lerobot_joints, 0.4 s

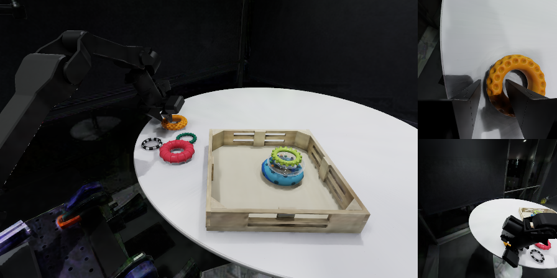R joints 34 149 130 -48 12 8, 505 296 17, 41 3 -91, 37 -92 14, 35. Camera 132 -323 367, 58 62 -52, 73 -68 -1
{"j1.pos": 33.8, "j2.pos": 149.5, "j3.pos": 129.7, "j4.pos": -48.5, "j5.pos": 11.7, "j6.pos": 7.7, "grip.pos": 41}

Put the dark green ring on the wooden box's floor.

{"j1.pos": 33.9, "j2.pos": 147.0, "j3.pos": 130.2, "j4.pos": -51.4, "j5.pos": 11.7, "j6.pos": 7.9, "grip.pos": 45}
